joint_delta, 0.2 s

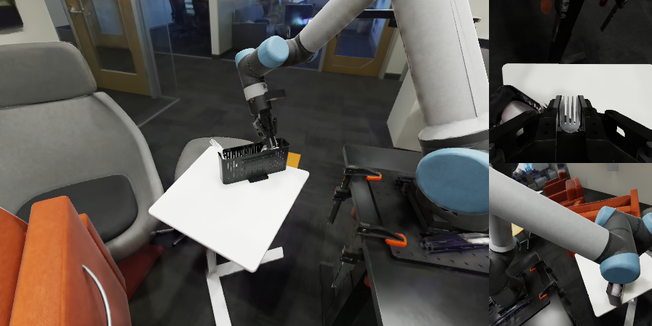R joints -224 -52 97 -99 -88 -203, 441 -224 147, -40 43 -81, 42 87 26, 19. Camera 411 476 593, 13 -78 -61, -98 -18 2

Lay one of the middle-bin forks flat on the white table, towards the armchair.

R495467501532497496481
